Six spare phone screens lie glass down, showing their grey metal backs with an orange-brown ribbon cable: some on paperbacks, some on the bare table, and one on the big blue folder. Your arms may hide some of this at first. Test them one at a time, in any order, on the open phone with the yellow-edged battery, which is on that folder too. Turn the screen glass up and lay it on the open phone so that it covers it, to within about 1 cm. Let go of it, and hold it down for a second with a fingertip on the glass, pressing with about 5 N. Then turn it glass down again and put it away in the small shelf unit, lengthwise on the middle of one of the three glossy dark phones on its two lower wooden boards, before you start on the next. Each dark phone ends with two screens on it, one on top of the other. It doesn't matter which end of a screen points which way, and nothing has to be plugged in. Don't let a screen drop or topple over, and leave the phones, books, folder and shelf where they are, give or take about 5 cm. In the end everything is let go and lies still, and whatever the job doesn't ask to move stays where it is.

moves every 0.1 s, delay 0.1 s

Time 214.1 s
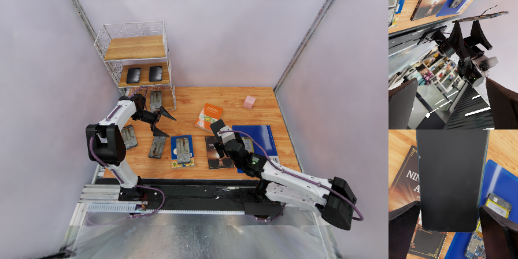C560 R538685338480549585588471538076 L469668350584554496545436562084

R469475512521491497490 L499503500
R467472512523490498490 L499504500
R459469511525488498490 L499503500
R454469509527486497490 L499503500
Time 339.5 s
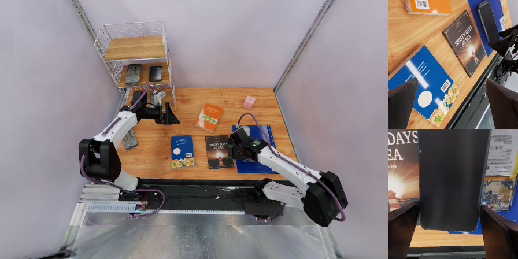C560 R557702330507587548600494497076 L472670361581550530558431457084

R520498497499491500490
R532498496499491500490
R542501497500495500490
R542506496501498499490
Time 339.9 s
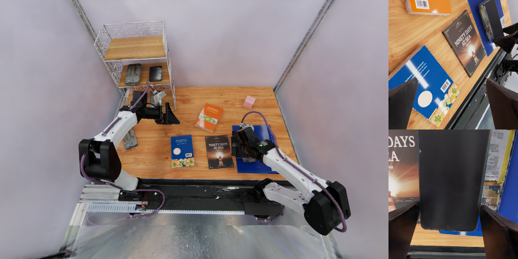C560 R563698332503586552600496501076 L472670361581550530558431457084

R527510494499497499490
R516515497499498500490
R509518500500499501490
R507525500
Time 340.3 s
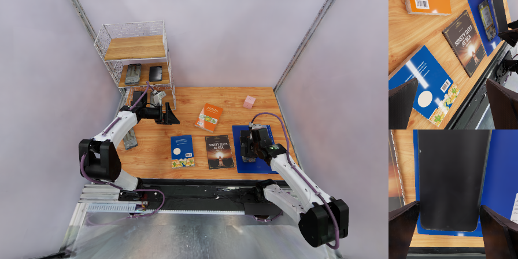C560 R572698331505584553600495500076 L472670361581550530558431457084

R505527499
R501523500
R499520500499499502490
R499518500
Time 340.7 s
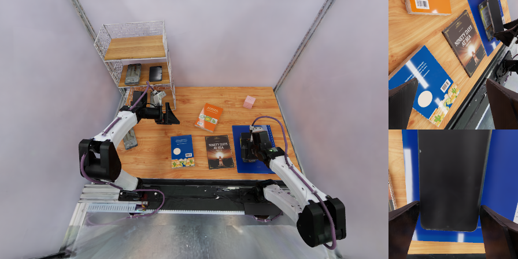C560 R575703330506585553600494498076 L472670361581550530558431457084

R500519499
R500517497
R500517496497500501490
R501516496
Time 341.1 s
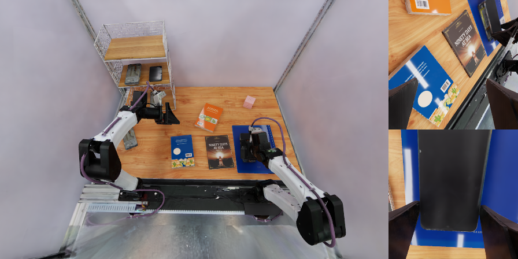C560 R574706331505584553600495499076 L472670361581550530558431457084

R501517495497500501490
R502516494497500501490
R501515494497500501490
R501513495
